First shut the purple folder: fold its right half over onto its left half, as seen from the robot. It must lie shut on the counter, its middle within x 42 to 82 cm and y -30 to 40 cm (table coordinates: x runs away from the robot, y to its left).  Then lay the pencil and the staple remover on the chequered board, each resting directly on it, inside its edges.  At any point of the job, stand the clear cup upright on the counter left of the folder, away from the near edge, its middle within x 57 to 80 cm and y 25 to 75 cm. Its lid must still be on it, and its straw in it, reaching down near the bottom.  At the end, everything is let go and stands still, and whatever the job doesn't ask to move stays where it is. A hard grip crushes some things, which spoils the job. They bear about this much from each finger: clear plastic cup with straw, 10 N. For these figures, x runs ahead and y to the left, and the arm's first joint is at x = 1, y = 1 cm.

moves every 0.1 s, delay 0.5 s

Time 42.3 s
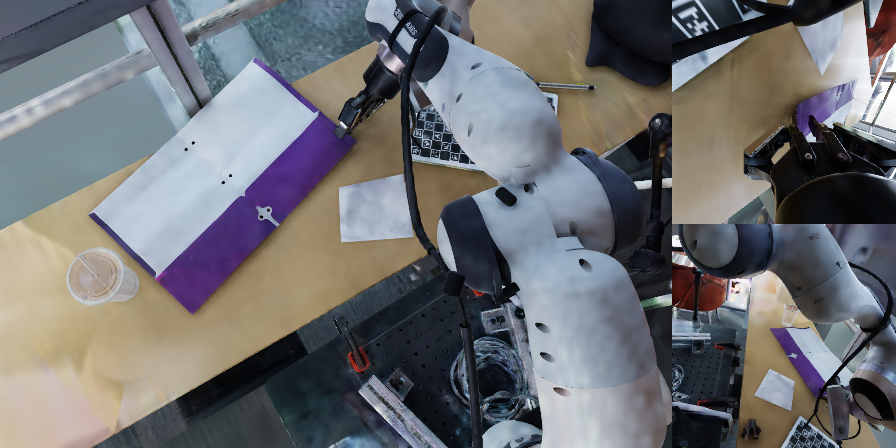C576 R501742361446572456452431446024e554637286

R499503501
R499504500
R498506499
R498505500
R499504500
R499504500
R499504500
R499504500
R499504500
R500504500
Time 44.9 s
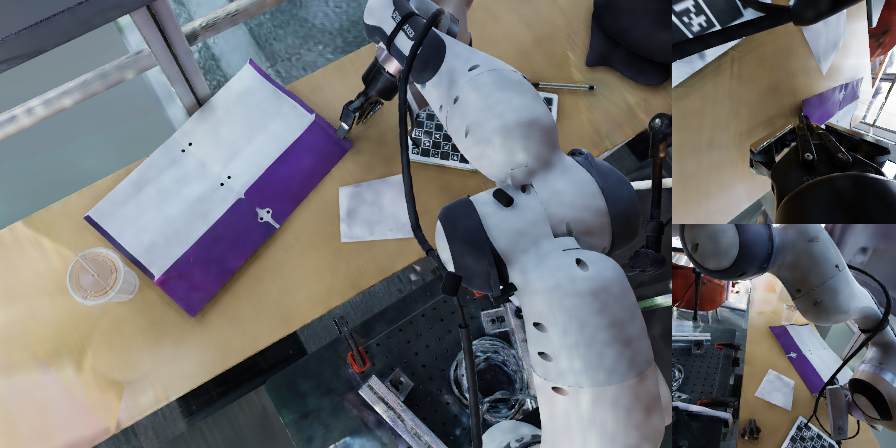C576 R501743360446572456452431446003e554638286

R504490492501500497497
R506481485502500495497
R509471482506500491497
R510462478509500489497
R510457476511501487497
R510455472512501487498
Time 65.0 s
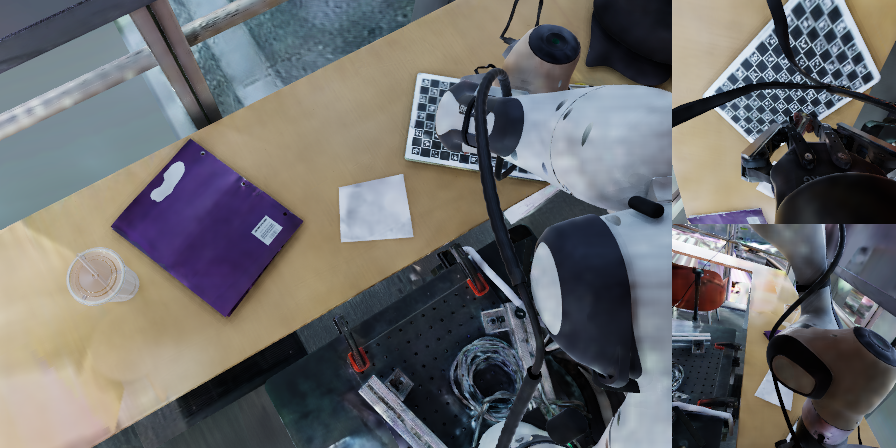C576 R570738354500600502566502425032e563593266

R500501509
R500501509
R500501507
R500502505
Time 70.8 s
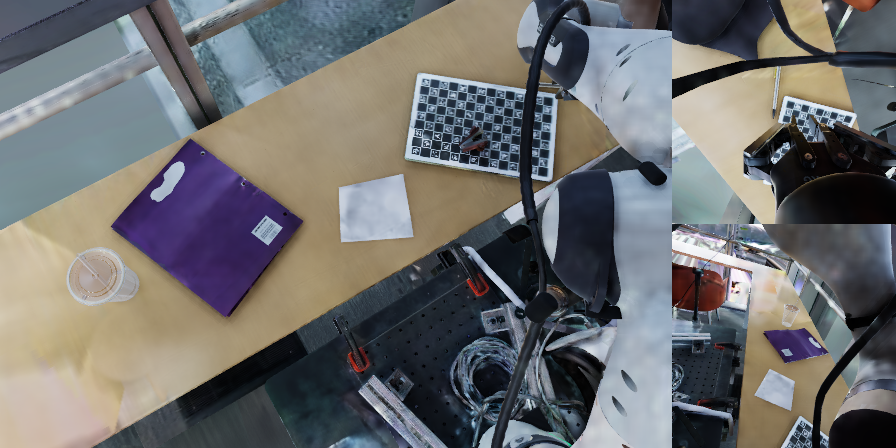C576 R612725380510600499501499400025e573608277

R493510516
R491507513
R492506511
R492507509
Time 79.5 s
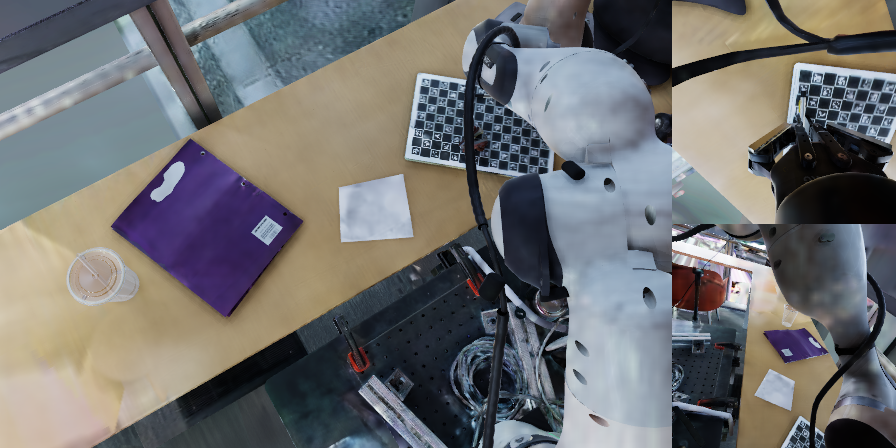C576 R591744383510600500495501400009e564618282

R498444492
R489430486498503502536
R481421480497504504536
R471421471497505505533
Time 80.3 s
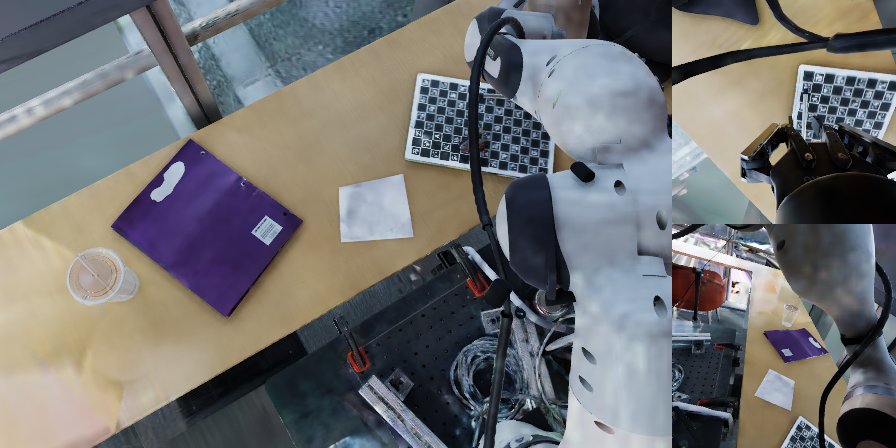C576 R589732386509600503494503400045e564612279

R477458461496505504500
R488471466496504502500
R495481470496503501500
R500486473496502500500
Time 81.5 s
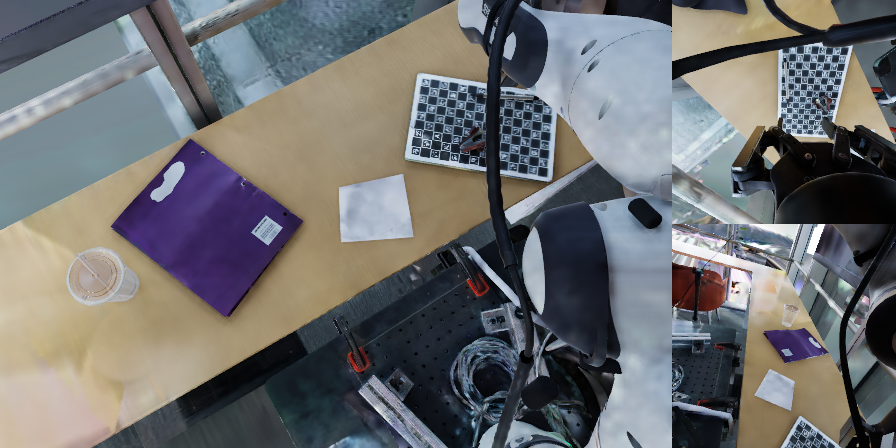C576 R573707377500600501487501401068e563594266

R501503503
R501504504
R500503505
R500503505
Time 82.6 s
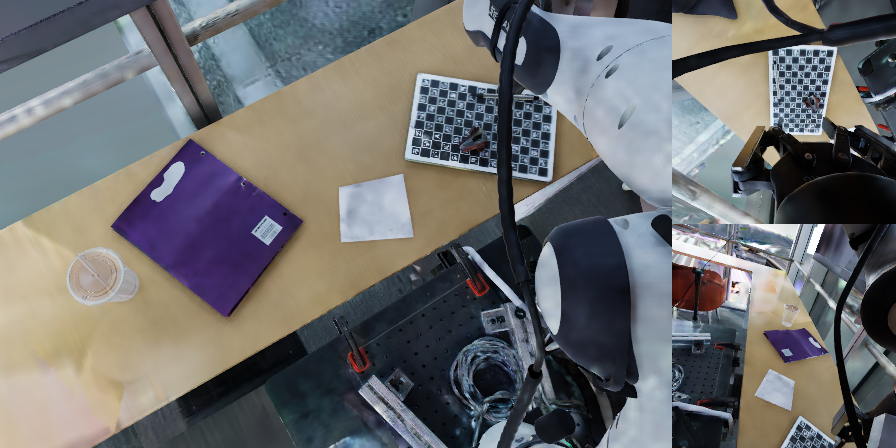C576 R572704372500600499486499401068e563591263

hold
hold
hold
hold
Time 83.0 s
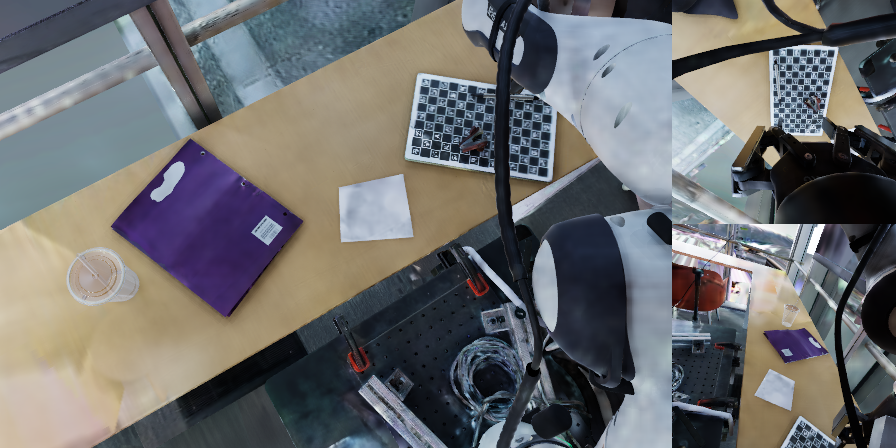C576 R573704373500600499486499401068e563591263

hold
hold
hold
hold
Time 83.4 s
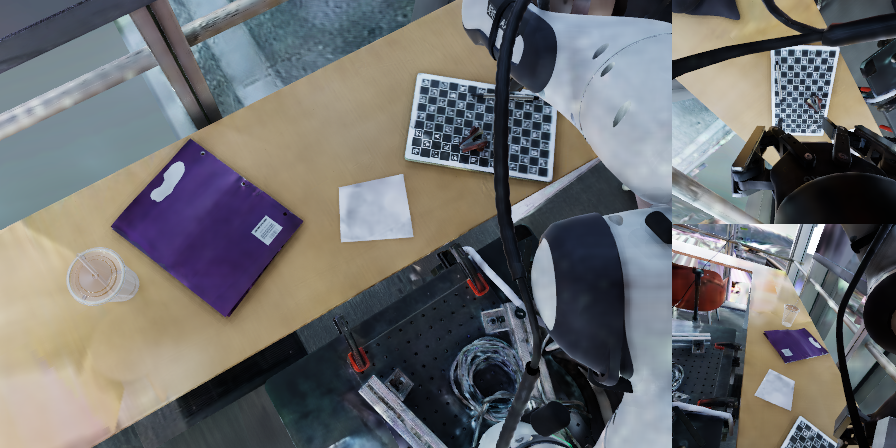C576 R573704373501600499486499401068e563591264

hold
hold
hold
hold
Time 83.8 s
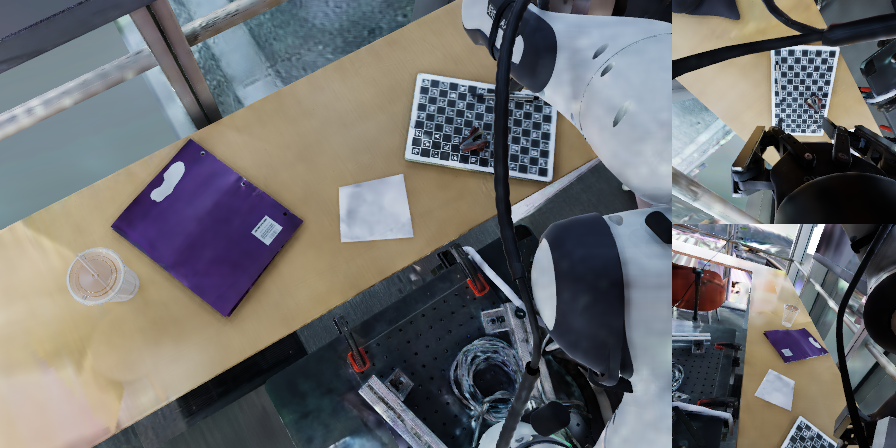C576 R573704373501600499486499401068e563591264

hold
hold
hold
hold
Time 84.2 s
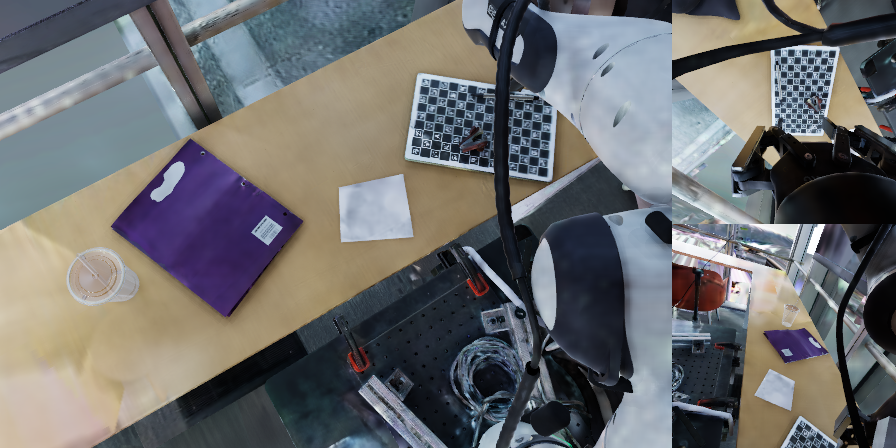C576 R573704373501600499486499401068e563591264

done
